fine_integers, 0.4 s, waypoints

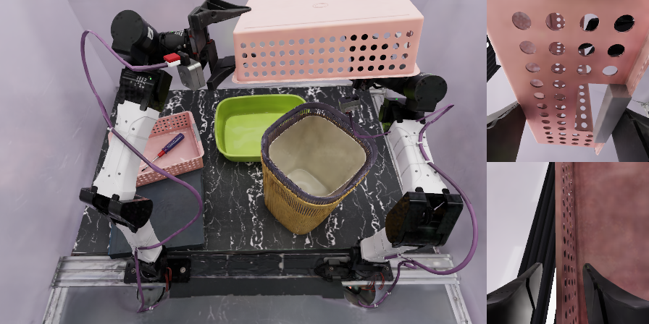R 356 -187 558, 29 92 28, -88 14 46, 42. L 302 23 599, -12 -98 15, -29 -11 -95, 81. Camera -181 25 951, 51 1 -86, -1 -100 -2
35606,-18663,55847,-5375,13440,14876,4238,30242,2274,59948,1447,-18637,21338,8150

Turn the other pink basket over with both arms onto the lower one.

37204,-20096,51393,1273,16098,17564,2409,29533,4267,61458,780,-18551,22028,4197
